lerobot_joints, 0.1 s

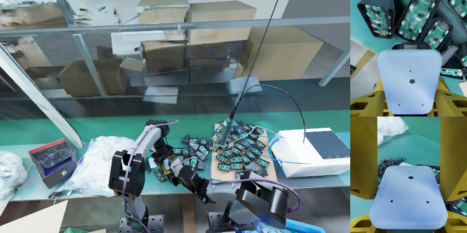R joints 55 81 18 38 10 7, 228 69 94, 65 64 -40, 69 -73 -4, 38. L joints -18 101 82 -84 17 -59, 242 81 129, -30 -22 -93, 68 -74 -5, 45. Camera -100 35 852, 68 -1 -73, -4 -100 -2
{"right_j1.pos": 55.3, "right_j2.pos": 80.6, "right_j3.pos": 18.3, "right_j4.pos": 37.9, "right_j5.pos": 10.0, "right_j6.pos": 6.8, "right_grip.pos": 41, "left_j1.pos": -17.9, "left_j2.pos": 101.4, "left_j3.pos": 82.1, "left_j4.pos": -84.0, "left_j5.pos": 17.2, "left_j6.pos": -58.9, "left_grip.pos": 48}

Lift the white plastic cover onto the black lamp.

{"right_j1.pos": 55.4, "right_j2.pos": 80.6, "right_j3.pos": 18.4, "right_j4.pos": 39.0, "right_j5.pos": 10.8, "right_j6.pos": 6.9, "right_grip.pos": 27, "left_j1.pos": -18.0, "left_j2.pos": 101.6, "left_j3.pos": 81.1, "left_j4.pos": -82.5, "left_j5.pos": 17.3, "left_j6.pos": -58.7, "left_grip.pos": 35}
